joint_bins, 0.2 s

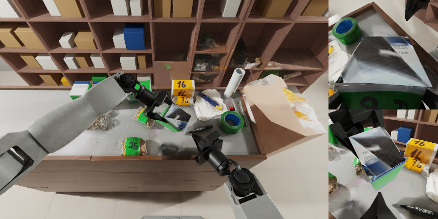R joints 28 -13 14 128 -1 -22 15, 419 -52 154, 81 53 -26, 54 -84 -1, 0. L joints 45 43 -61 -90 21 -7 71, 523 40 155, -28 -78 -56, -86 46 -20, 73. Torso joints -65. Base. Camera 158 60 719, 56 0 -83, 0 -100 0

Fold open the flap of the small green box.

120 131 143 123 136 125 127 0 112 127 141 140 155 125 124 194 128 128 128 128
